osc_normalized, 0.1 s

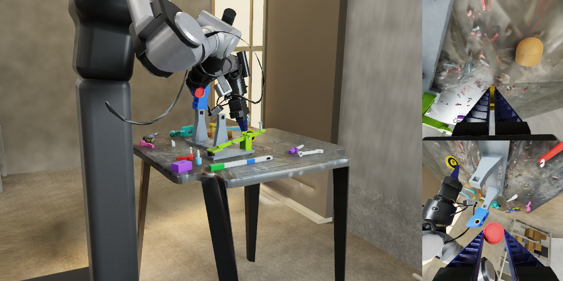R 252 9 208, 14 74 -66, -91 -16 -38, 41. L 471 81 22, 15 -13 -98, 66 75 0, 10. Camera -218 -1180 325, 39 90 -22, 92 -40 0

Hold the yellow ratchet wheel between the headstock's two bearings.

[0.001, -0.063, 0.000, 0.000, 0.000, 0.000, 1.00, -0.002, 0.006, 0.080, 0.000, 0.000, 0.000, 1.00]
